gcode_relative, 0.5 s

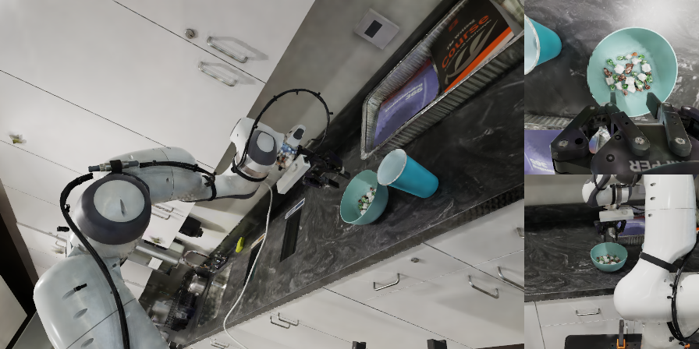R 639 110 134, -1 -1 -100, -15 99 -1, 49. Camera 73 -539 541, 57 80 -21, 24 -40 -88

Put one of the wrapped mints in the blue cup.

G91 G1 X-2.2 Y-7.0 Z-47.9 A-0.6 B-0.3 C-3.6 S37.6
